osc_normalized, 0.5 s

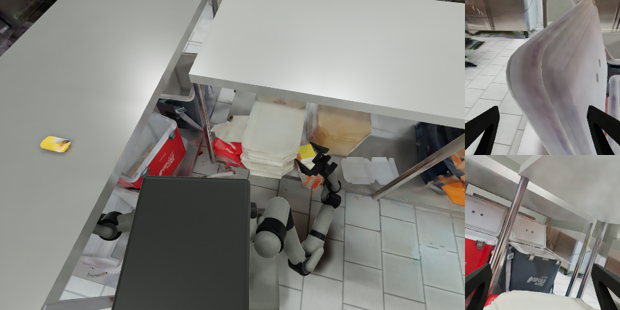R 312 -311 578, 47 76 44, 71 -63 32, 90. L 338 717 653, 98 -1 -18, -2 -100 -5, 81. Camera -170 -43 1449, 47 3 -88, 3 -100 -2

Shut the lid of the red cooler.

[0.000, 0.000, 0.000, 0.000, 0.000, 0.000, -1.00, 0.007, -0.008, 0.001, -0.001, 0.005, 0.002, -0.82]
